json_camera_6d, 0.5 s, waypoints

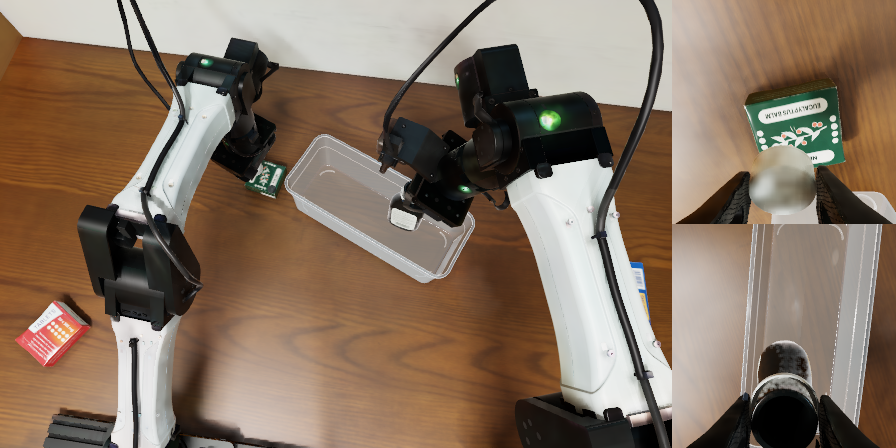R 109 -41 589, -33 17 93, 47 -82 31, 28. L -147 -106 768, 1 30 95, 52 -81 25, 29. Camera 777, 1 -33 -94
{"right": {"position": [0.109, -0.041, 0.589], "rotation": [-0.818, -0.544, -0.190, 0.474, -0.823, 0.314], "gripper": 0.028}, "left": {"position": [-0.147, -0.106, 0.768], "rotation": [-0.853, -0.496, 0.164, 0.522, -0.814, 0.253], "gripper": 0.029}}

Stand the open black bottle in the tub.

{"right": {"position": [0.136, -0.046, 0.571], "rotation": [-0.812, -0.521, -0.262, 0.441, -0.843, 0.308], "gripper": 0.000}, "left": {"position": [-0.139, -0.112, 0.766], "rotation": [-0.831, -0.531, 0.166, 0.557, -0.800, 0.225], "gripper": 0.000}}
